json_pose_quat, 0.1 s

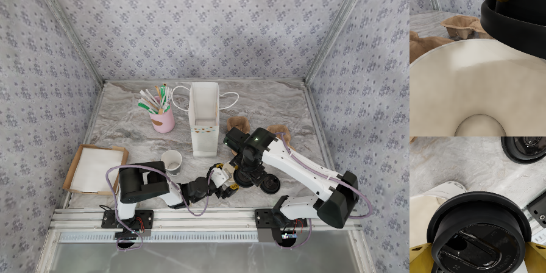R 131 -158 155, -1 -1 -100, -69 -72 1, 72. L 156 -110 67, 51 -83 -25, -85 -52 -1, 76. Camera -166 -11 952, 50 1 -87, 0 -100 -1
{"right": {"position": [0.131, -0.158, 0.155], "rotation": [0.006, 0.928, -0.373, -0.002], "gripper": 0.072}, "left": {"position": [0.156, -0.110, 0.067], "rotation": [0.298, 0.689, -0.388, 0.535], "gripper": 0.076}}

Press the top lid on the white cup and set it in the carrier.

{"right": {"position": [0.136, -0.152, 0.155], "rotation": [0.006, 0.928, -0.371, -0.002], "gripper": 0.068}, "left": {"gripper": 0.070}}
